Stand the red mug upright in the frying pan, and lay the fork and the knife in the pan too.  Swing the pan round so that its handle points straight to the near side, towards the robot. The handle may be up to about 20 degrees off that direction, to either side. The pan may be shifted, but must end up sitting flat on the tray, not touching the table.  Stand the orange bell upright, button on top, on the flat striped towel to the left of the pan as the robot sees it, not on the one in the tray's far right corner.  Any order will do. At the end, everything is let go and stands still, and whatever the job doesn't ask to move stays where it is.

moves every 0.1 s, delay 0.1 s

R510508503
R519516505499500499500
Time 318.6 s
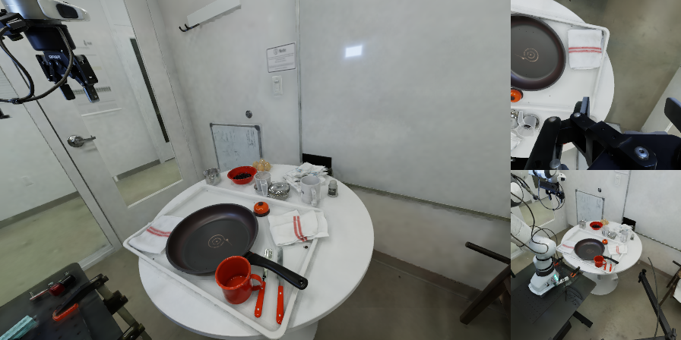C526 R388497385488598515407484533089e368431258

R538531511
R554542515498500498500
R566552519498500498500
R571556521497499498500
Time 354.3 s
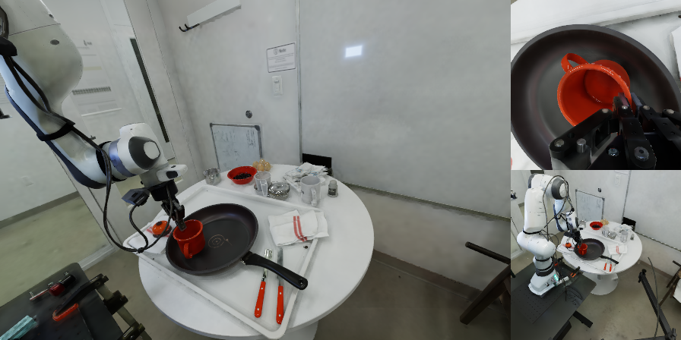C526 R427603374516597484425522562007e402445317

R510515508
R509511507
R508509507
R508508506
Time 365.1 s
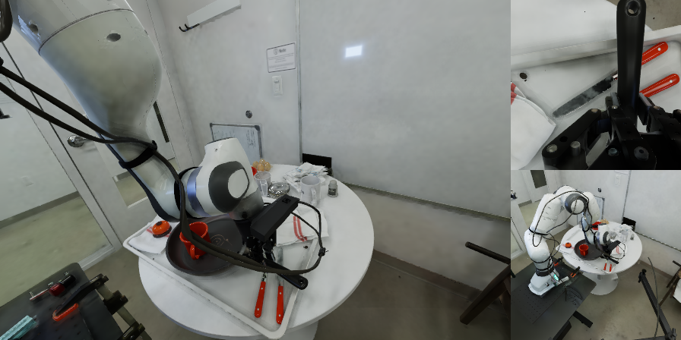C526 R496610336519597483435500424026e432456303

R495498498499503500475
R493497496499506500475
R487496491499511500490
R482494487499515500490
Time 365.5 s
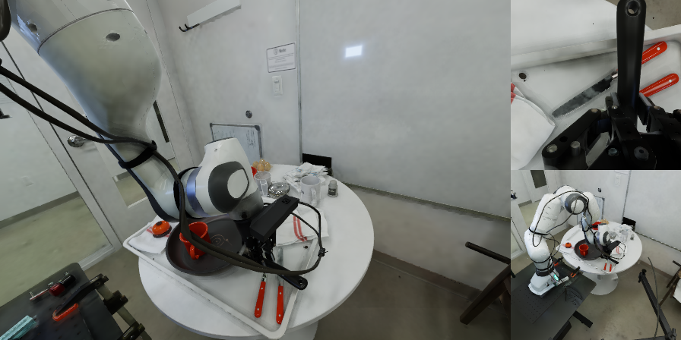C526 R496610336519597483434500425026e431455303

R475493484499521500490
R472492481499524500490
R466492481499527499490
R463491481498529499490
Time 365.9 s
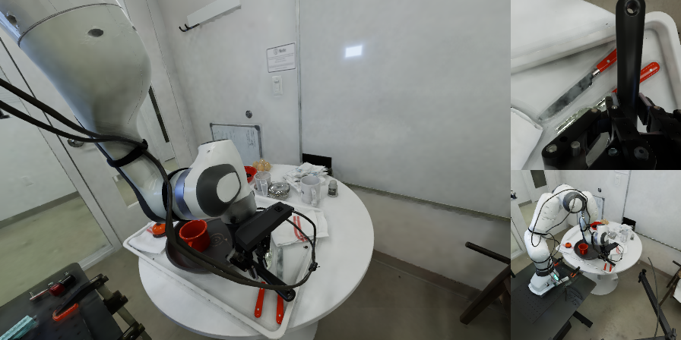C526 R488610331514597481422499438026e429453302

R458491483498531498490
R455491485497532498490
R451491488497533498490
R448491491497534498490
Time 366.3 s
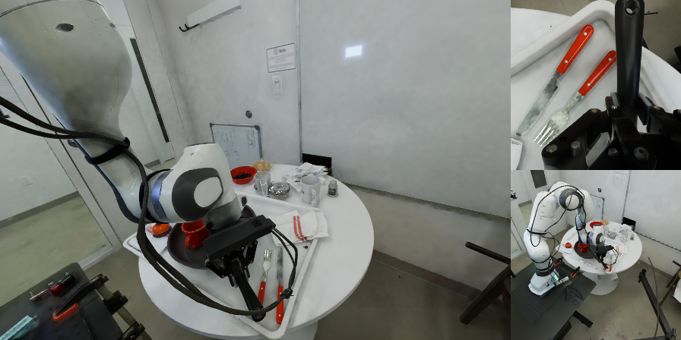C526 R474610327507597477408498462026e425449302

R446491496498535498490
R444491500498536498490
R444491505498536498490
R444491510497535498490
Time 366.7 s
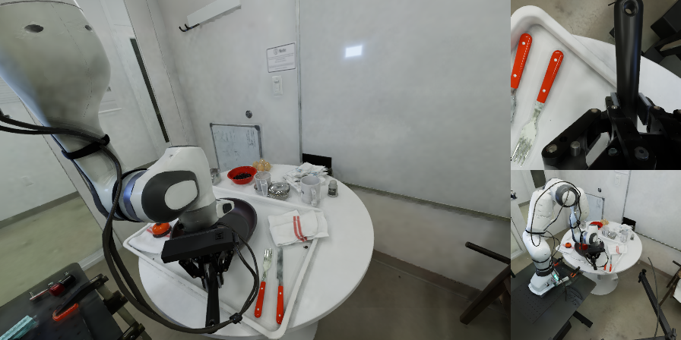C526 R457610327499597475400497492026e419446304

R446491516497534498490
R448490520497534498490
R452491524497533497490
R456491527497532497490
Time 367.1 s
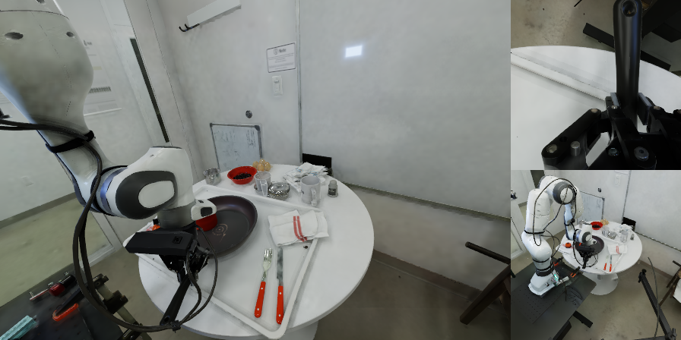C526 R439609332491597476403497522026e414444306

R462492528498529497490
R467493528498528498490
R473495527498525498490
R478496525498523498490
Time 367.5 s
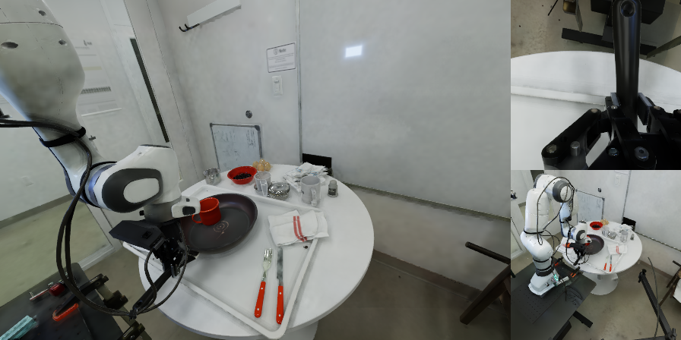C526 R427609340486597478411497545026e410444308

R484498521498519498490
R489500519498516498490
R496500514498512499490
R500500511498510499490
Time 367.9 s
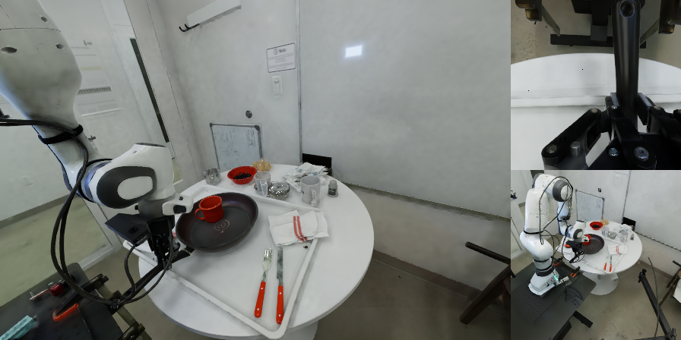C526 R421609344484596479416498555026e409444310

R503500509498508499490
R505501508498507499490
R505501508498507499490
R505501508498507499490
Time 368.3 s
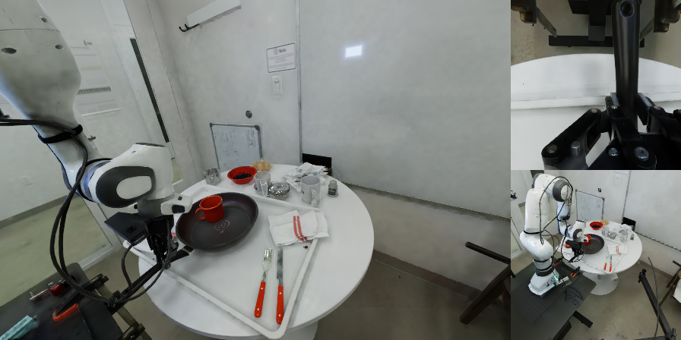C526 R421609345484597480418498557026e408444310

R505501507498505499490
R504501504498503499490
R503501501
R502501499
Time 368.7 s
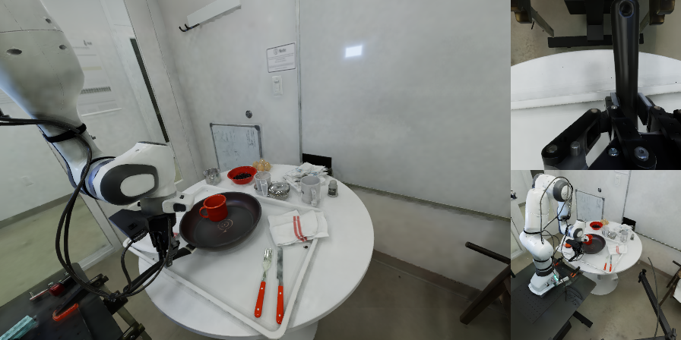C526 R422609347484596479420500560026e408444311

hold
hold
hold
hold
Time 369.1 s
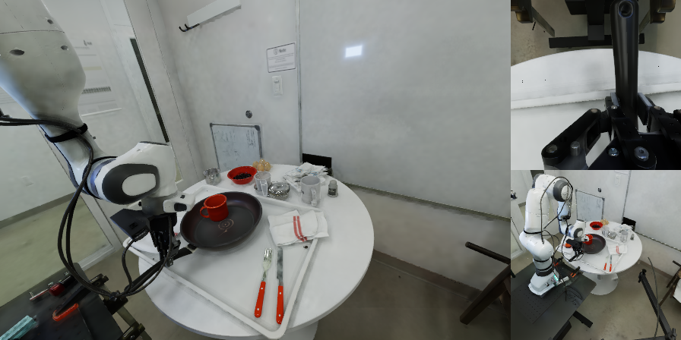C526 R422609347484596479420500560026e408444311

R500500499500500500533
R500500499500500500533
R500500499500500500533
R498500499500498501524
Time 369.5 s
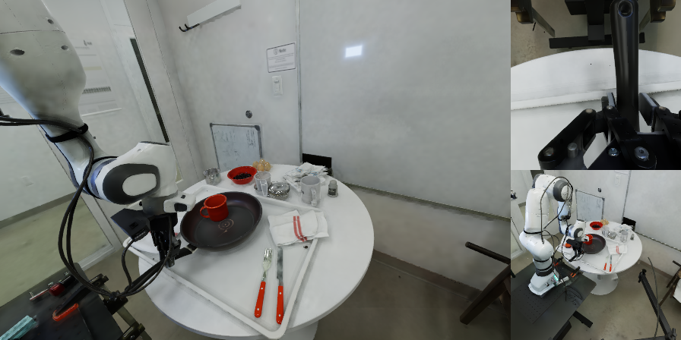C526 R423609346484596479421501562044e408444311

R496500499500498501514
R496500499
R497500500
R497500500
